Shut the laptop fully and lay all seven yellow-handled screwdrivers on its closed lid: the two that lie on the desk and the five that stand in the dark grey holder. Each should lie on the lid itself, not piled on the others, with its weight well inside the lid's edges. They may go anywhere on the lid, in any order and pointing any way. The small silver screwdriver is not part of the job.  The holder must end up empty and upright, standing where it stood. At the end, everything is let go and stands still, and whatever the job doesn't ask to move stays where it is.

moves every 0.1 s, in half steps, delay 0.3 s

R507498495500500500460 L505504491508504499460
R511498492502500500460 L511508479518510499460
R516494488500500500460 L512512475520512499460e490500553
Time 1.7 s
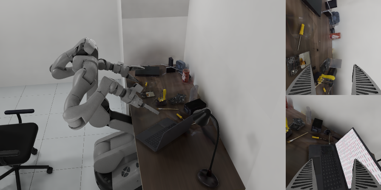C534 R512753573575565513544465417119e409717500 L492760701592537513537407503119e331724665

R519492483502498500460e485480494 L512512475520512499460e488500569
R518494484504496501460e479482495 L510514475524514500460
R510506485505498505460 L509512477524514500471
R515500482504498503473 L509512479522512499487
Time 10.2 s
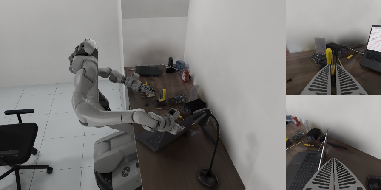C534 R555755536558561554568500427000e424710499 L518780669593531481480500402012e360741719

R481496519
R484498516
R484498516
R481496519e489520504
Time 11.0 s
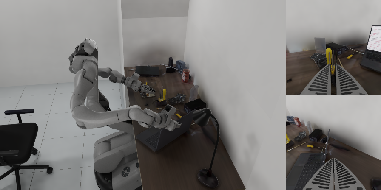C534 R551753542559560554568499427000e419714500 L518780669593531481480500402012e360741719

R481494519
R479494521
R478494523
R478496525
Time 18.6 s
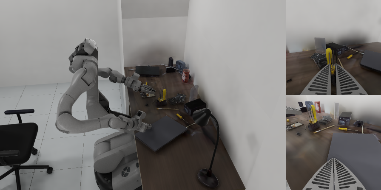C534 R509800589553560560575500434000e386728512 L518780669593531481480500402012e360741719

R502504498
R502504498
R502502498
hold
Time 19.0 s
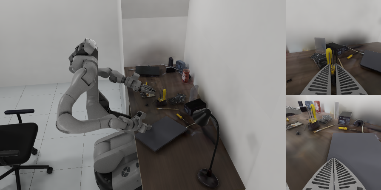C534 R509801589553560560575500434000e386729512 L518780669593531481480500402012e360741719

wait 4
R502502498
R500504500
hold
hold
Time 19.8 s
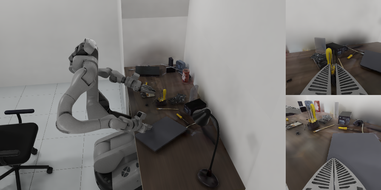C534 R509801589553560560575500434000e386729512 L518780669593531481480500402012e360741719

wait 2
R501498492e498502502
R506482475500502500500e491504507
R512462445500506500500e480504513
R507450422500508502500e467504517
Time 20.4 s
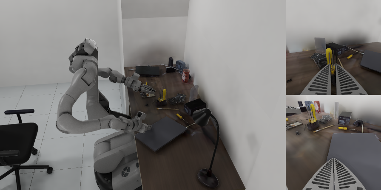C534 R509801589553560560575500434000e386729512 L518780669593531481480500402012e360741719

R494444400500510502500e458502522
R481442382497514504500e450498527
R462446371497516508500e447494529
R446450371497516510500e447492531
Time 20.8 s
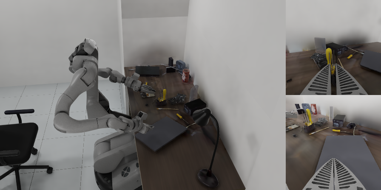C534 R512792577556560558572499431000e382730514 L518780669593531481480500402012e360741719

R437456380497518510500e449488529
R436462398497516510500e454486528
R441472423497512510500e465488521
R460486454497508506500e478492515
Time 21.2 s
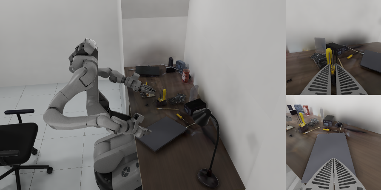C534 R506779551559563550565499424000e373729519 L518780669593531481480500402012e360741719

R480496483e489496508
R491500495
R496500497
R496500497
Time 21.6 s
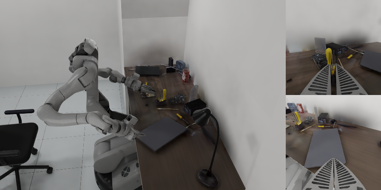C534 R497774538560566544560500420000e367727523 L518780669593531481480500402012e360741719

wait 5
L523508497e524514503
L564518489e571536510
L577520487e585538512
L549504497e551520508
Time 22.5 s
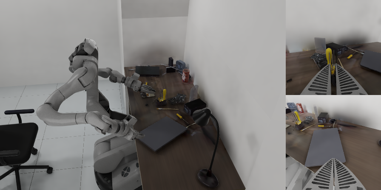C534 R496774538560567544559500420000e366727524 L518780669593531481480500402012e361741719

L516500500
L500504498
L499506496
L499504496
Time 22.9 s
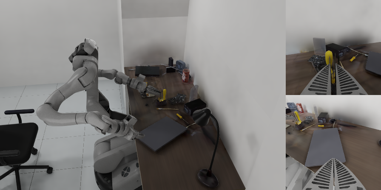C534 R496774538560567544559500420000e366727524 L529782668593531481480501402012e372746721

L498504498
L498504498
hold
hold
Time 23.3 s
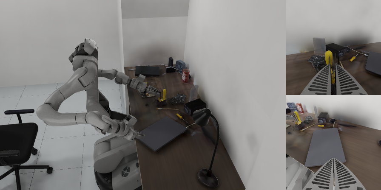C534 R496774537560567544559500420000e366727524 L529782668593531481480500402012e372746721

hold
hold
L500500500500500500488
L500498500500500500488
L500490500
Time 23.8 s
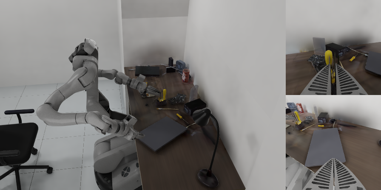C534 R496774537560567544559500420000e366727524 L529783668593531481480500402012e372746721

L500484500
L502476502
L502472502
L502470502
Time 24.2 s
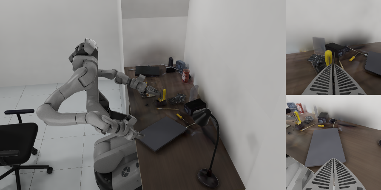C534 R496774537560567544559500420000e366727524 L528782667593532481480500402002e372746721

L502468502
L502468502
L502468502
L502466502
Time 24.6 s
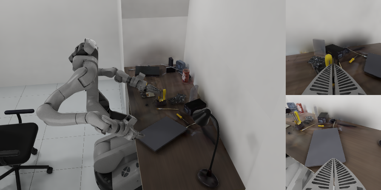C534 R496774537560567544559500420000e366727524 L528778667593532481480500402002e372746721

L504462503
L500468498505508495499
L495476495507516491499
L487480492514526490499
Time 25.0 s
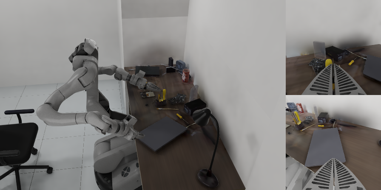C534 R496774537560567544559500420000e366727524 L528773667593532480479500402002e372745722

L483482493518532488499
L481482491520534487499
L481484491522534485499
L483484489522534485499
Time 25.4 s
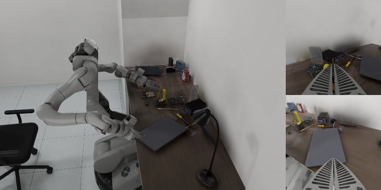C534 R496774537560567544559500420000e366727524 L527768666591528470467506406002e372740728

L483484489520534487499
L483482491520534487499
L483482491520534487499
L483482491522536485499
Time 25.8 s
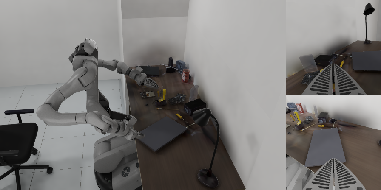C534 R496774537560567544559500420000e366727524 L523764663584525452447521418002e373730737

L485480492522536485499
L487480494520534485499
L487478494521534483499
L487478494523534483499
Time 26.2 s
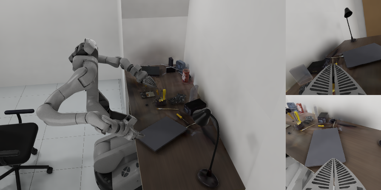C534 R496774537560567544559500420000e366727524 L519761660572525435431535437002e378723742

L485480492522536485499
L485482492520536485499
L487478492520534485499
L487474492521534483499
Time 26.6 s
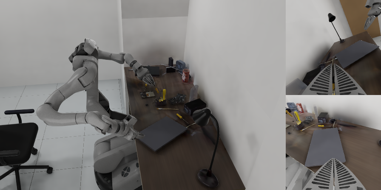C534 R496774537560567544559500420000e366727524 L515757658557528423422548460002e386718747

L487472492519534483499
L489472494518534484499
L491470495518534484499
L493466495519534483499
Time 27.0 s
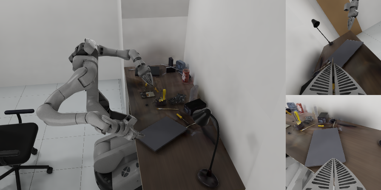C534 R496774537560567544559500420000e366727524 L511755656540535415420559487002e397714749

L493464495519536483499
L501470496510522487499e544480502
L510474499501506490499e518480505
L505490505
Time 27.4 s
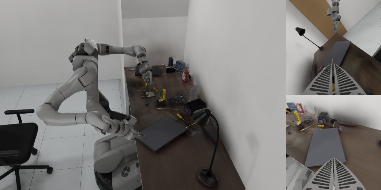C534 R496774537560567544559500420000e366727524 L507752654521543412425565514002e408712750

hold
hold
hold
hold
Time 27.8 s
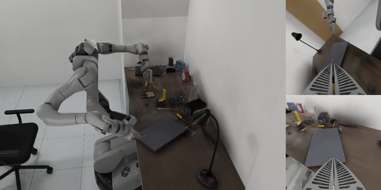C534 R496774537560567544559500420000e366727524 L508749653518545412429568520002e413710751

L501504496e502504498
L506514485500502498499e513514494
L515528468501506494499e528530488
L522538449504510488499e544544478
L525540423504514484499e559554468
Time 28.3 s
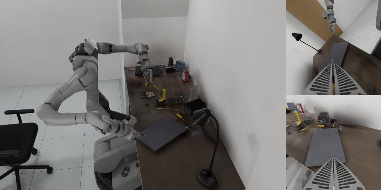C534 R496774537560567544559500420000e366727524 L508749653518544412429568520002e414711750

L524544394505520480499e577558457
L517544369505528477499e595554443
L507540343508536471499e609544429
L495538325515542466499e622530415
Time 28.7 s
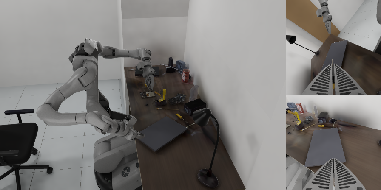C534 R496774537560567544559500420000e366727524 L510759641513546412436572527002e423719745

L480534317520548460499e628512399
L466534319523554455499e628492387
L454538330527558451499e623472376
L451544351532560446499e614454371
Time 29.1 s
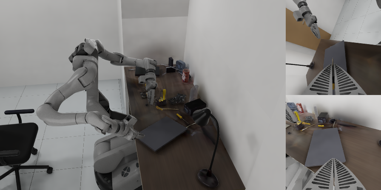C534 R496774537560567544559500420000e366727524 L509771610499553415460578549002e444727730

L457548381535560442499e598438369
L469550411537558441499e579428372
L487550437537554441499e560424377
L504544460535550442499e542426389
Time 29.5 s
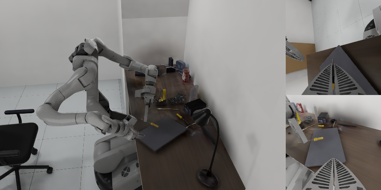C534 R496774537560567544559500420000e366727524 L498784579488572432510569571002e466722707

L519534479532544448499e528432403
L528524488527536455499e516444419
L529514494521526467499e509458441
L521506497513514480499e503474464
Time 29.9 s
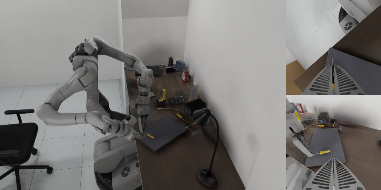C534 R496774537560567544559500420000e366727524 L494796569499590456558537573002e477709685

L514502498506506489499e502488486
L512502502501502494499
L508500501
L506500501
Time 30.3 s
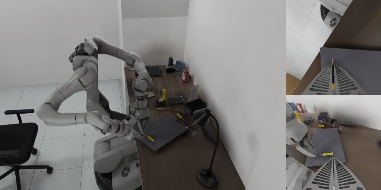C534 R496774537560567544559500420000e366727524 L497799568509594466574516566002e479702675

L506500501
L506500501
L506502501
L504502501
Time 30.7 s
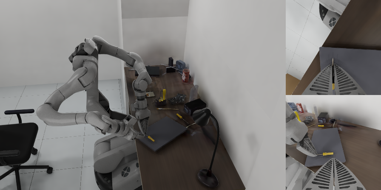C534 R496774537560567544559500420000e366727524 L498799568510594466574516565002e479702675

hold
hold
hold
L502500500502500500514
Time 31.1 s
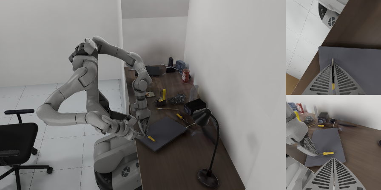C534 R496774537560567544559500420000e366727524 L498799568511594466574515565002e479702675

L500498500500500500511
L500490500500500500509
L500484502
L500474500
L498468500e508464503
L498476502495494505500e508476517
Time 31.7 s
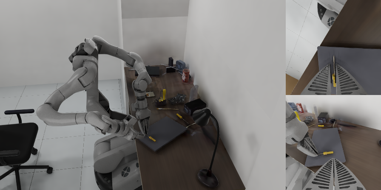C534 R496774537560567544559500420000e366727524 L499798569512594467574514566012e479701675

L500484502489486508500
L497490504484478514500
L493492505481474519500
L493494507479472521500
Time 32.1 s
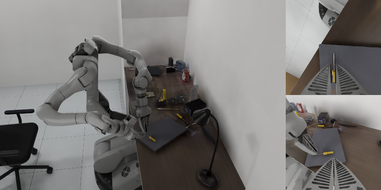C534 R496774537560567544559500420000e366727524 L500794569512593465572516567012e480698677

L493494507479470519500
L491494507479470519500e485530562
L491496507479472521500e481528560
L497494510479472521500
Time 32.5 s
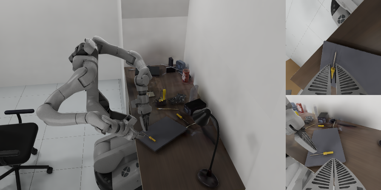C534 R496774537560567544559500420000e366727524 L500792570509589455557532576012e479705688

L495492507479470521500
L491494505479470519500
L491496505479472519500
L493494507479472521500
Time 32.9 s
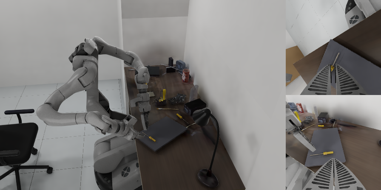C534 R496774537560567544559500420000e366727524 L500791571509583445537549579012e474712700

L495494507479472521500
L493494505477472521500
L491494505477472521500
L491496507479472521500
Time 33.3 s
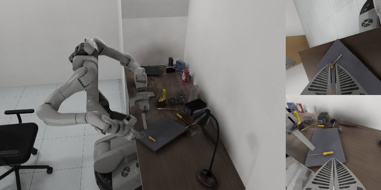C534 R496774537560567544559500420000e366727524 L500789573512575435514563576012e467720709

L493496507479472519500
L493494507479470519500
L493496507479470521500
L495496505479472521500
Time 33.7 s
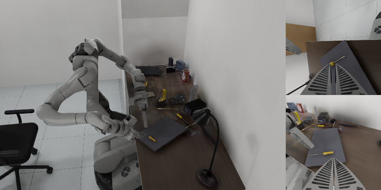C534 R496774537560567544559500420000e366727524 L500787574517566427492574566012e457728717

L495496505479472521500
L493494505479472519500
L493496505479472519500
L493496507477472521500
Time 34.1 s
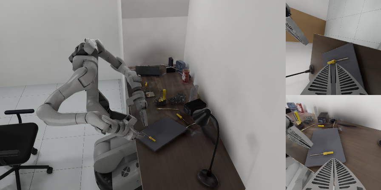C534 R496774537560567544559500420000e366727524 L500786575525558423471581551012e447735721

L493496507477472521500
L493498507479472521500
L495496505479472521500
L495496505479472519500
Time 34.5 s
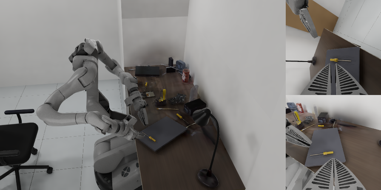C534 R496774537560567544559500420000e366727524 L500784577535550420453583531012e437741723

L495496505479472519500
L494498501486484514500
L492500497493494507500
L499498496
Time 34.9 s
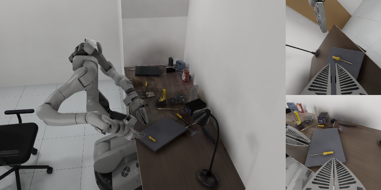C534 R496774537560567544559500420000e366727524 L501783579545543422439579509012e427747722

L501498496
hold
hold
hold
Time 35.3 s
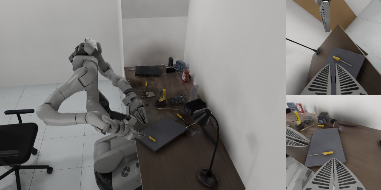C534 R496774537560567544559500420000e366727524 L500783579547542422436577503012e423749722

hold
L500498500498500502500e498500502
L504484503489494504500e485502504
L509468507478488509500e469504506
